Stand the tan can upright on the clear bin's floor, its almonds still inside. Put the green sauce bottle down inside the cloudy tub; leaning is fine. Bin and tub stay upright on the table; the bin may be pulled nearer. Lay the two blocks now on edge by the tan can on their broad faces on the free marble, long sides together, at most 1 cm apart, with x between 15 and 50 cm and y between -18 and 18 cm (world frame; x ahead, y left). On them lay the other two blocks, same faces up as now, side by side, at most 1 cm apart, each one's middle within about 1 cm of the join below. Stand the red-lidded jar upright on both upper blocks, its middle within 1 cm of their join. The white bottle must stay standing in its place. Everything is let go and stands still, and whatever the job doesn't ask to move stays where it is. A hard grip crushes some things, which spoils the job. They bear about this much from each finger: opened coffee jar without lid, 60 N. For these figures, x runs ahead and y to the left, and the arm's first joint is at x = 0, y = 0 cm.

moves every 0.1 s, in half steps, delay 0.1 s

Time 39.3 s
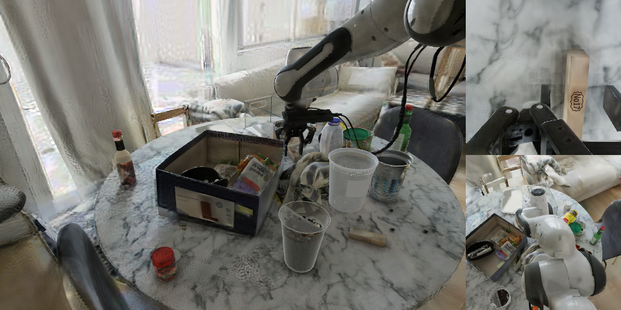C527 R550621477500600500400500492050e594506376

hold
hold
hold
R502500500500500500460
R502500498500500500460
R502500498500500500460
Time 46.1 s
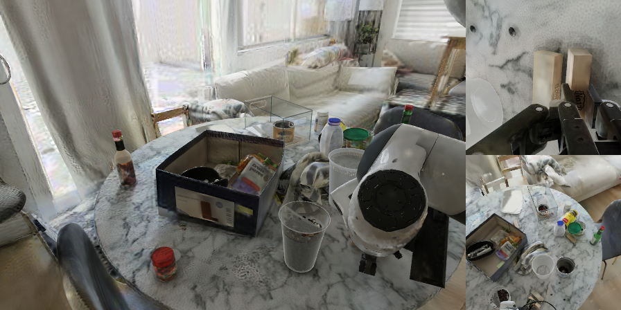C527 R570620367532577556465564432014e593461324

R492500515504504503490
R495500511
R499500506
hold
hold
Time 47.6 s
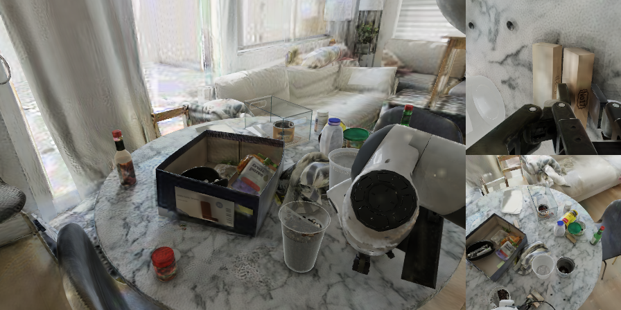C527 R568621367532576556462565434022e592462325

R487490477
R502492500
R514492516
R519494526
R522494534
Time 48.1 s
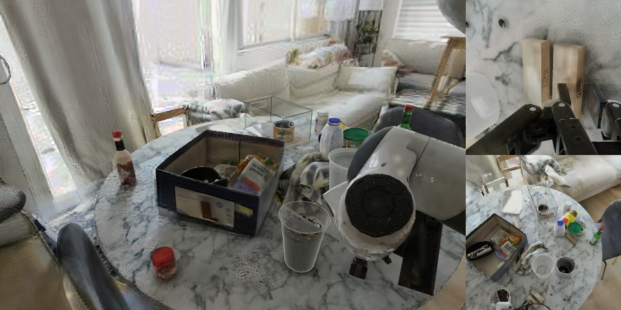C527 R567620366533576556461565435022e592462324

R520494534
R518496528
R510496515
R503498506
R493484491
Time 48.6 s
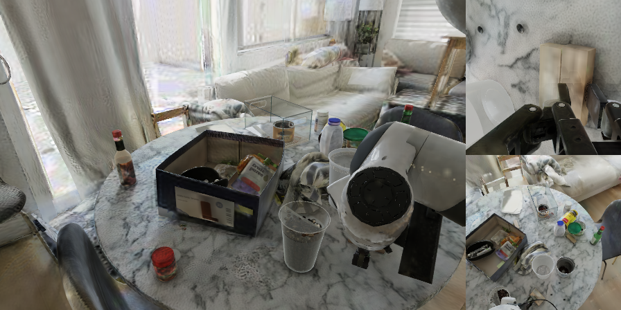C527 R570620371534575557460566436022e593462325

R485468478
R487438490496500500528
R490406501496500500528
R501384524498500500525
R511374539498502502516
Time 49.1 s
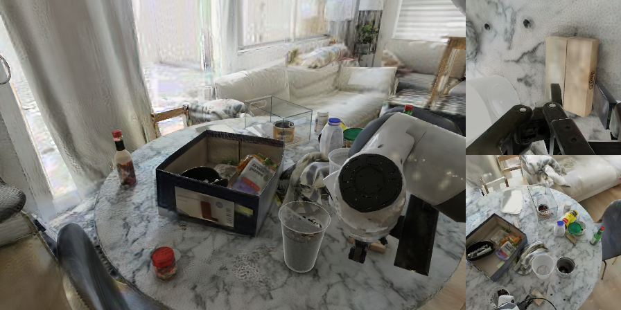C527 R568614372535576555459566436039e597460321

R524378547498504502508
R533384552498506500500
R535394552498506500500
R534400550498508500500
R534408550496508500500
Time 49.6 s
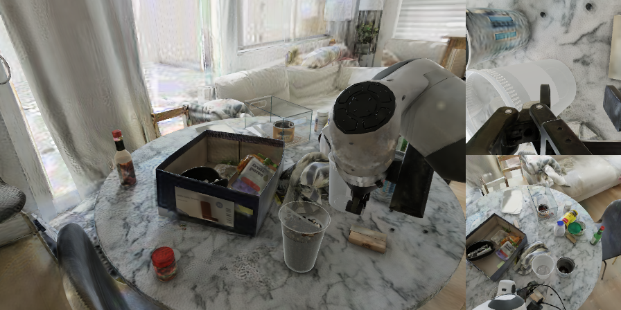C527 R570595383537575554456566439051e611455309

R533414552496508499500
R533418556496508499500
R533424558496508500500
R536432562496508500500
R538438564496510500500
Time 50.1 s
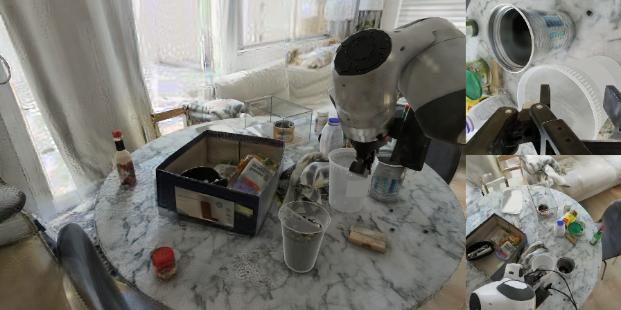C527 R576581396541575552452566442051e618454303

R542446565496510499500
R544454567494510499500
R548462567494508501500
R549472569494508501500
R551482570494506501500
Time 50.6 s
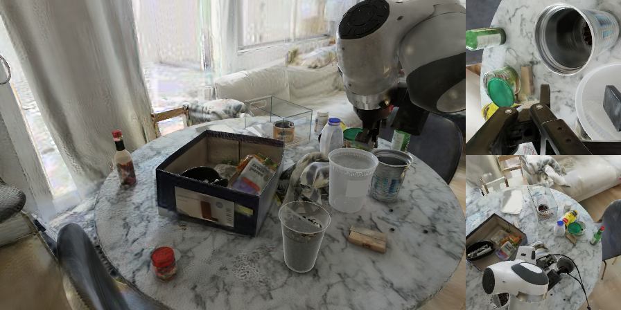C527 R586573410545575549447566447051e619454304

R549488575494506501500
R548492579494504501500
R548496581
R548498583496500500500
R548500583
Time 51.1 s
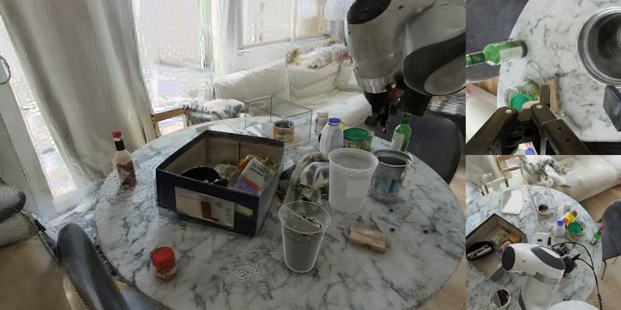C527 R597571422548575545444566449051e618454309

R548500581495498505500
R548500581493496507500
R550500582488494514500
R548502581482494518500
R548502579477494525500
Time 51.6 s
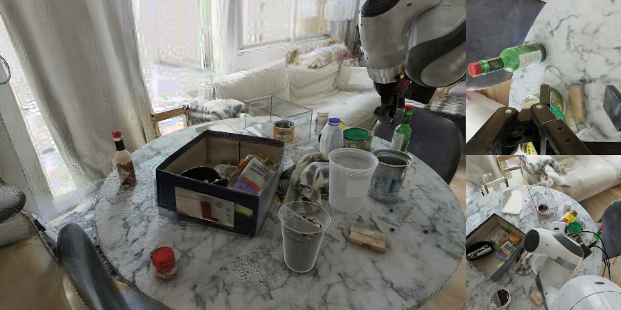C527 R610571437546579540441561447051e617456319

R546502581475494527500
R544502583475494529500
R545502585474494531500
R543502587474494533500
R545502589474492533500
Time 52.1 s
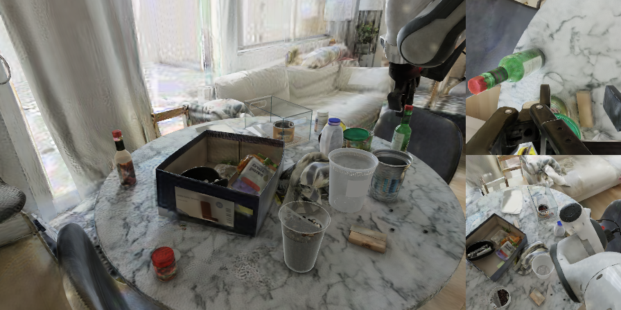C527 R620572448532591527432542440051e617458328

R547502589474492531500
R547502587472492532500
R543502589473492529500
R537500588477492529500
R519500574485492522500
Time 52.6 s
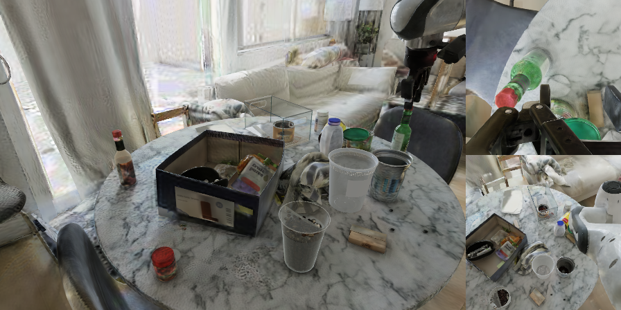C527 R634573462513599509426515435051e617465344

R510502565488492520500
R503500558490494517500
R500498552492494517500
R502494548494494515500
R497494541498494514500
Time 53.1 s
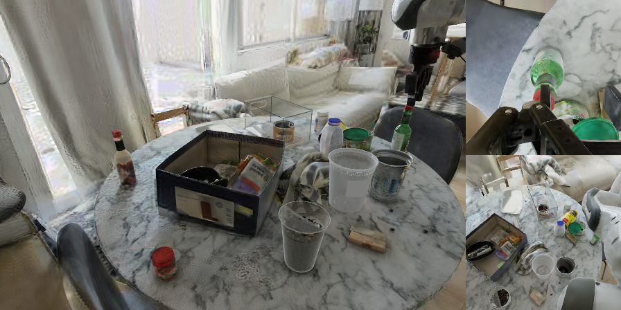C527 R640575470506600501425505434051e619472355

R492494535499492512500
R490496529499492512500
R489496528501494510500
R489496528501494510500
R489496526501494510500
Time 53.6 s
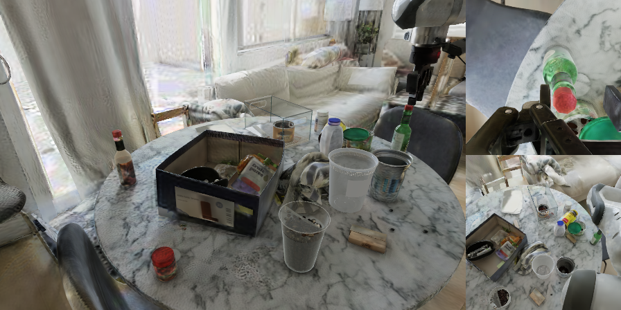C527 R643576473505600499425504434051e620476360

R487494522501494512500
R484492518501494512500
R482490514503494510500
R479488513503492510500
R477488511503492510500
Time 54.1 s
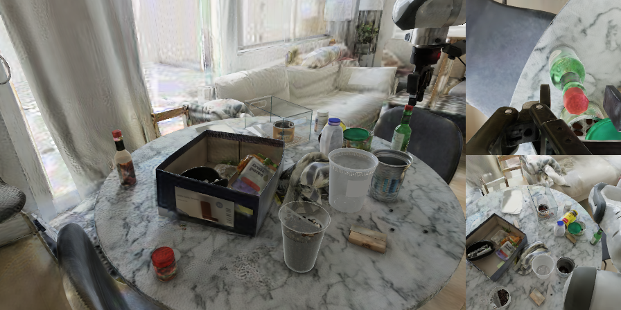C527 R644577475505600499425503434051e621478362

R477488511503494510500
R483490508501496508500
R490492503501496506500
R496496502
R498500500
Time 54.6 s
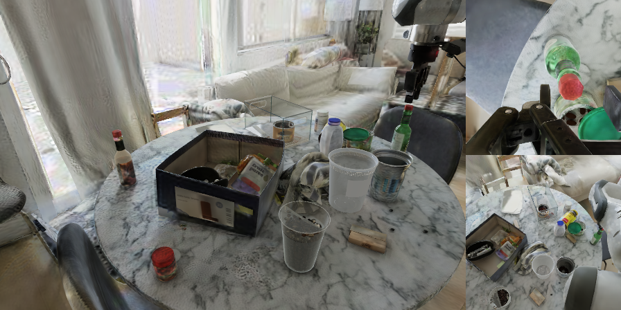C527 R641575476501600500427501432051e621478362

hold
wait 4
R500514500
R498526502
R499536504
R499542504
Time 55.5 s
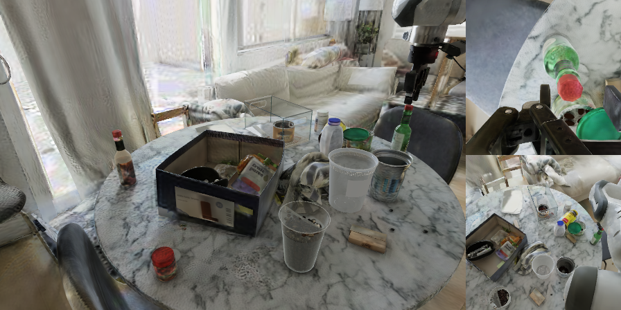C527 R641578476500600499427499432051e621479363

R501542508
R501540508
R501536506
R501532506
R500522504
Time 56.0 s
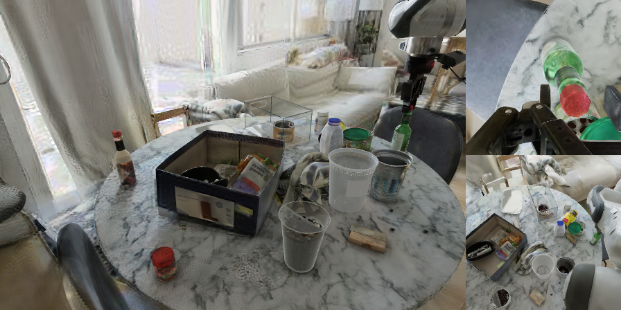C527 R641585476500600498427499432051e621481365

R502514502
R502506502
hold
R500502502506500499460
R500502502506500499460
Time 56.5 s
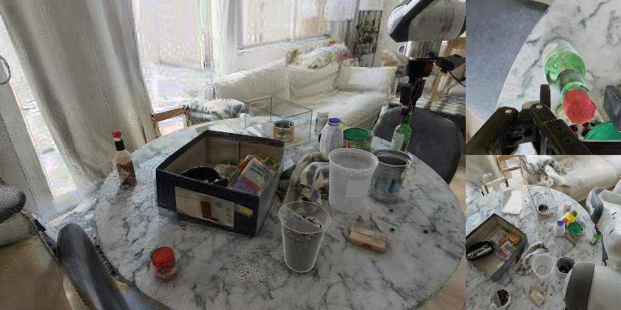C527 R641586477500600499427499432048e621482365

R500502498504500500460
R499500494502500500462
R499496494500500500472
R499494494500500500476
R497476494500500500476
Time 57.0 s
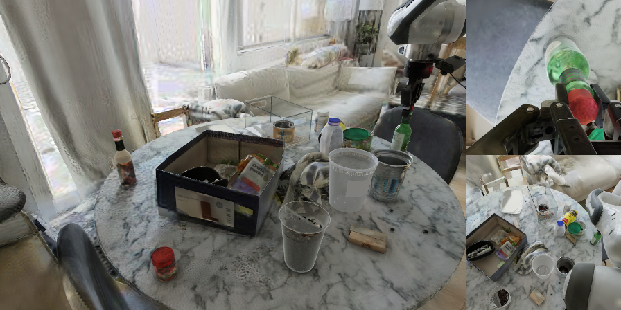C527 R641587477500600500427501432025e621481365

R495456495500500500476
R482434486
R469416474
R455412459
R447414448
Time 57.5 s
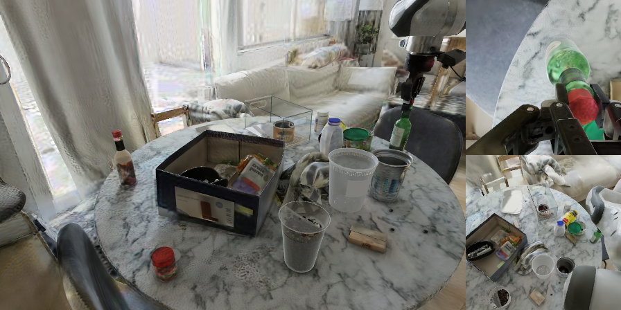C527 R638579476499600502428501431025e620477361

R444420440496504497490
R446428436495504495490
R448434434495504493490
R449436432495504493490
R449440432495506493490
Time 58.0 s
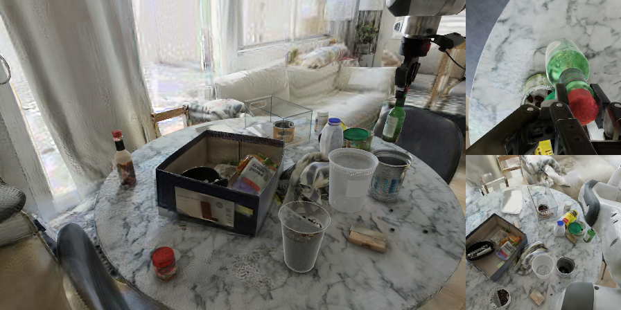C527 R627569468498600502428500430025e618469352

R449440432497506494490
R449442432497506494490
R449442432497506494490
R449444432497506492490
R451444431497506492490
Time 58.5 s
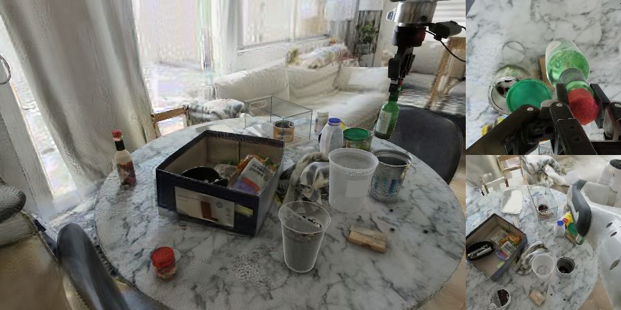C527 R613560456497600501428499430025e616462339

R451446431499506492490
R452448433499506492490
R451450431499506492490
R451450431499506494490
R454452433499506494490
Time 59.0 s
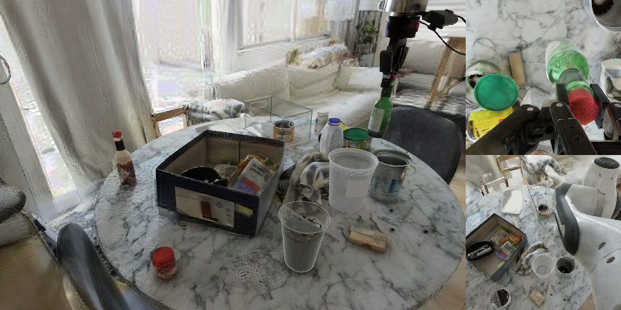C527 R602554445498600501429499430025e616458329

R456452433499506492490
R456452433499506492490
R454454433499506492490
R454456433501508494490
R456458435501508494490
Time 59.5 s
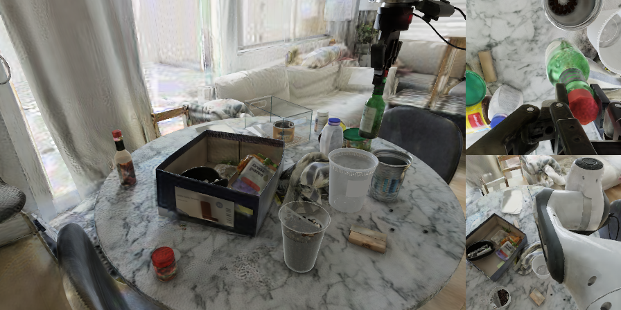C527 R589548432498600500429498430025e618455317

R456462433501508492490
R456466433501506492490
R456474433501506492490
R456480435501506494490
R462500440501508494490
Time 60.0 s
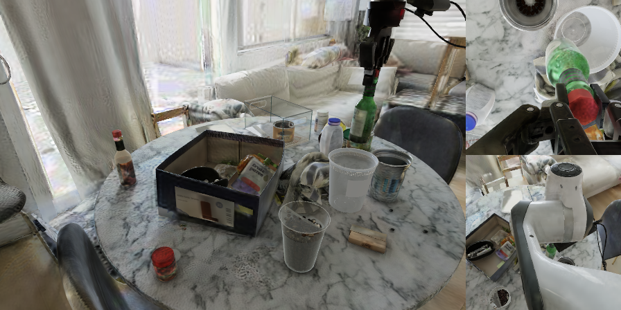C527 R579546420498600500429498430025e619454309

R467518446501508494490
R475540463503508496490
R483556480503508496490
R491566495504508498490
R497570506504506498490
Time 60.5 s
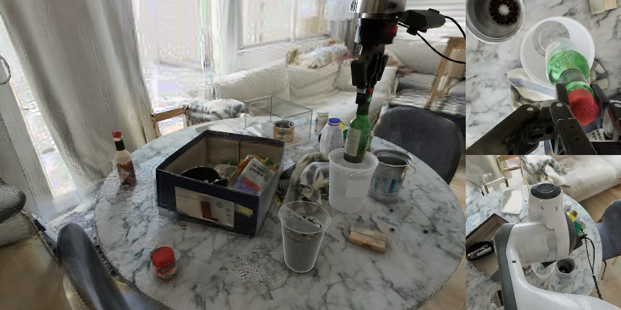C527 R572556408500600499429499430025e620454305

R498572514504506498490
R496572521504506498490
R495574523504506498490
R493568523504506498490
R493546523502506498490
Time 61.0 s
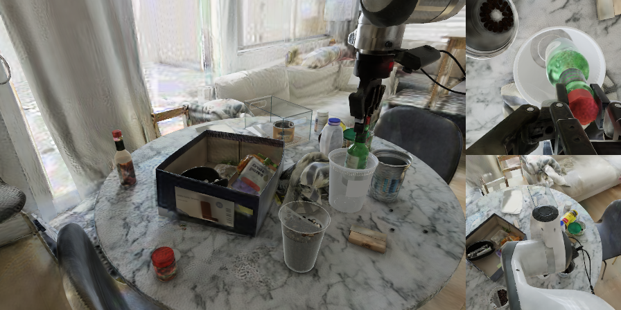C527 R573573407500600500428499430025e618454309

R491538523502506498490
R491530525502506498490
R491526525504506498490
R491524525502506498490
R491514523502506498490
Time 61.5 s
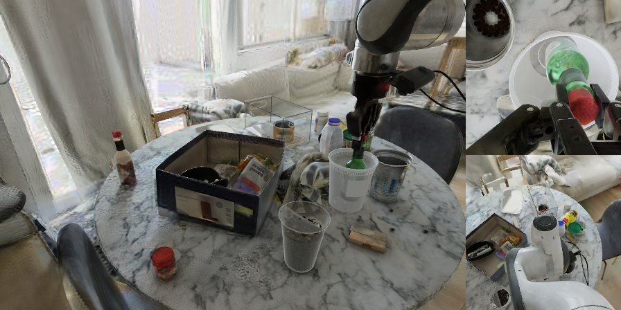C527 R573581407500600499428499430025e616455313

R491510525
R489508526504504498490
R491508525504504498490
R491508523
R491510523
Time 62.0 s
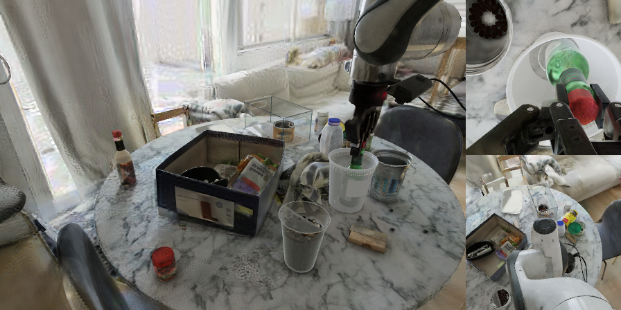C527 R573585407500600499428500430025e614455316

R493504523502506498490
R493500525502506498490
R491494525502506498490
R491490525504506498490
R491490525504506498490
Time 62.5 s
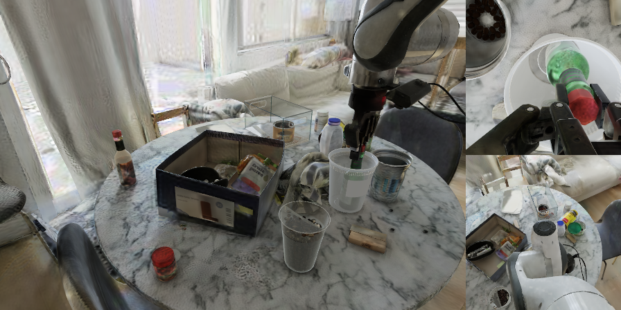C527 R573587407500600499428499430025e614456317

R491490525
R493492523
R496494521
R500496514
R503500508
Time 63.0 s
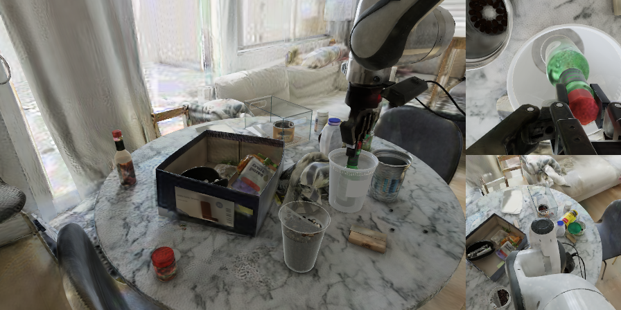C527 R572586409501600501427501432025e613456318

hold
R504500498
R501498494
R501498494
R501496494
R501496496
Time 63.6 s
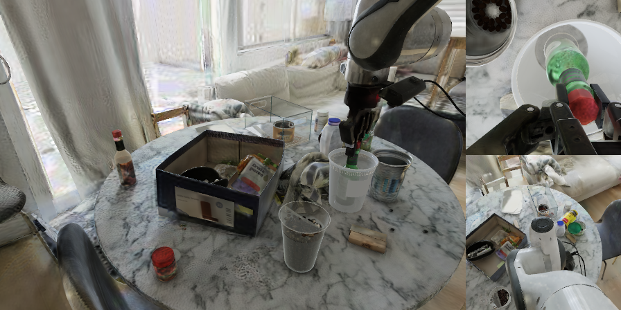C527 R572586410501600501426501432025e613456319

R502496498
R502496498
R502496498
hold
hold
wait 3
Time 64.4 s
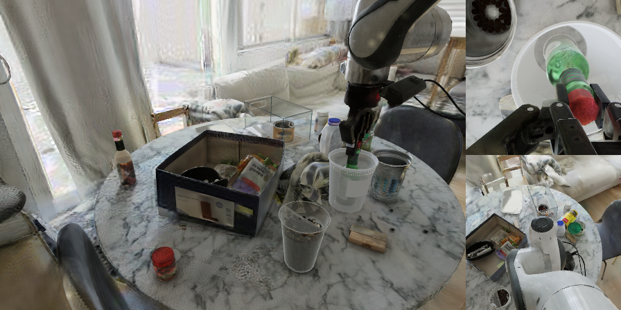C527 R572586410501600501426501432025e613456319

hold
hold
hold
R500504498500500500526
R500506500500500500526
R500506500500500500526
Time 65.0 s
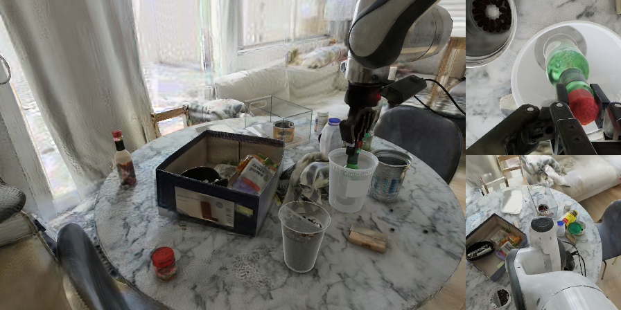C527 R572585410501600501426501432033e613456318

R500506498500500500517
R500508498498500500508
R502508498
R502486498
R500460498
